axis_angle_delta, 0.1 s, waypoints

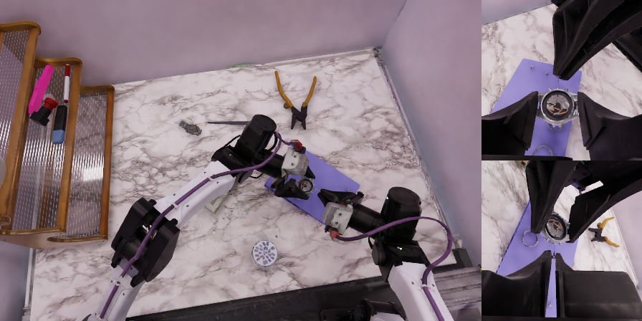R 296 -230 122, 59 74 -33, 72 -29 63, 5. L 321 -196 119, -39 -90 -22, -92 40 0, 49. Camera 74 -24 891, 39 -1 -92, -6 -100 -1

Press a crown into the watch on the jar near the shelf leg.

right position: 0.0 0.0 -0.2; rotation: 0.13 -0.70 0.70 0.4; gripper: 0.0
left position: -0.1 0.0 0.1; rotation: -0.41 0.06 -0.91 0.6; gripper: 0.8
